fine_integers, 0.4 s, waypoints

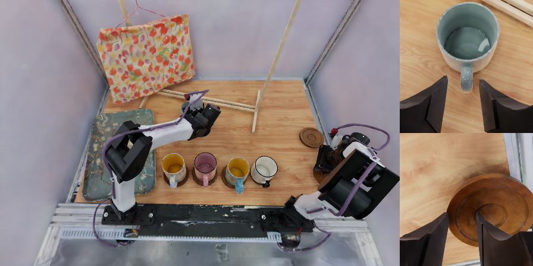R 193 -480 39, 28 -9 -95, -33 -94 -1, 36. L 404 65 111, 82 27 -50, 30 -95 -3, 42. Camera -117 12 856, 51 2 -86, 2 -100 -2
19271,-47954,3909,30250,-5185,4638,3602,40391,6457,11081,-25508,-3653,-14714,4166

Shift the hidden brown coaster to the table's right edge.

19420,-44964,3172,30121,-5237,4643,0,40509,6334,11241,-25535,-3685,-14779,4210
